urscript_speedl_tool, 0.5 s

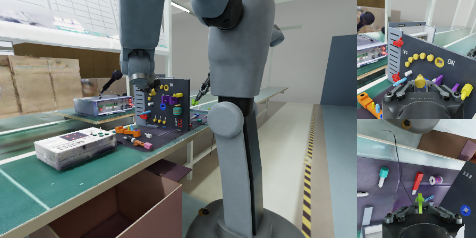R 106 164 1124, -58 77 -26, -20 -44 -87, 8. L -115 83 851, 3 38 93, 99 -15 3, 23. Camera 309, 0 24 97, 100 0 0

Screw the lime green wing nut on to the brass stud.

speedl(in_tool([-0.042, 0.088, 0.016, -0.39, -0.25, -0.31]), a=5) # right
rq_move(255) # right
speedl(in_tool([0.082, -0.007, 0.023, -0.47, 0.07, 0.25]), a=5) # left
rq_move(255) # left
